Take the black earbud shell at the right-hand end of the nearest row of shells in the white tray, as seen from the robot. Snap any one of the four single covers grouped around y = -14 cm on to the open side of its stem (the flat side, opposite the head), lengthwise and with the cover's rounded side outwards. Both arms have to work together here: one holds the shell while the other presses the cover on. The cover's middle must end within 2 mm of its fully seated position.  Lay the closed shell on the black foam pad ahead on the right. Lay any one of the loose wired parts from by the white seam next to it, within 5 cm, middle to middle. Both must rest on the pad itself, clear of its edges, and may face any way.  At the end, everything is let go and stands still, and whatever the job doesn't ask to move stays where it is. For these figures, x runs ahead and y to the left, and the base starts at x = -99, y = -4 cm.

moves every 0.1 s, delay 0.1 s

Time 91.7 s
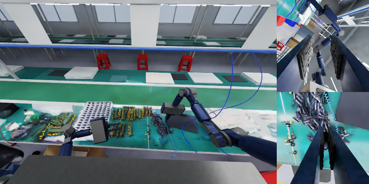C541 R566677366491599505599510494005e597608296 L473647334598492518482425563026e427631260 E500541

R540520517503498494500 L488500502500499504500
R533520516503499496500 L488500502499499504500
R527521514502500498500 L488501502499498504500
R521521512501500498500 L489501502499498504500
R517520511501500498500 L489501502499499504500
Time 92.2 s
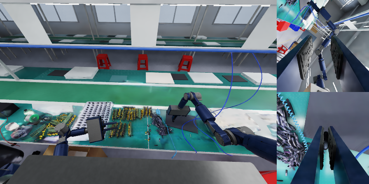C541 R584689374499600509600502497005e602606297 L466647335598500521486424563026e425632259 E500541

R513516509 L491500501500500503500
R509513507501499499500 L493500501500499503500
R506508505 L495500501
R504504503 L497500500
R502501502
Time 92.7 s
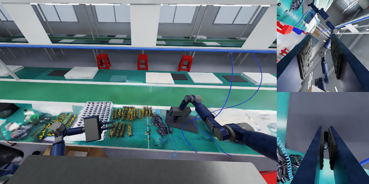C541 R590696377501599511600500498005e601602300 L462647336597505522489423563026e423632259 E500541

hold
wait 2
R500501499
R500503499
R500506500
R500508499
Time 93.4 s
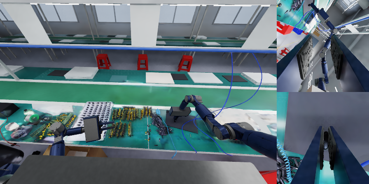C541 R591697378501599511600500498005e600601301 L462647336597505522489423563026e423632259 E500541

R500506498
R499504500
R500504500
R500502500
hold
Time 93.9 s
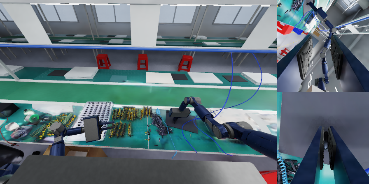C541 R591700377501599511600500498005e599601301 L462647336597505522489423563026e423632259 E500541

R500501500
R500501500500501500514
R500500500500501500511
hold
hold
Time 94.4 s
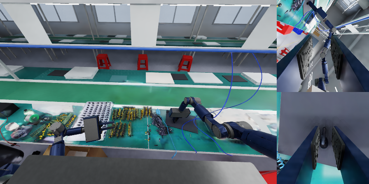C541 R591701377501599511600500497017e599600302 L462647336597505522489423563026e423632259 E500541

hold
hold
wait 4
R499496500
R500492499
R498485496500500500506
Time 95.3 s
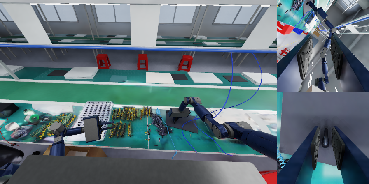C541 R590699377501599511600500497017e599601301 L462647336597505522489423563026e423632259 E500541

R496480494500500500506
R483474486499503501517
R472470479498506501515
R466479474498506500513
R463486473498506500510
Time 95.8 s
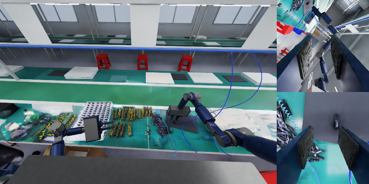C541 R582687371500600509599501490039e601608295 L462647336597505522489423563026e423632259 E500541

R459495472498506500500
R458503472498506500500
R455506471498506501500
R456508470498506501500
R456509470498506501500
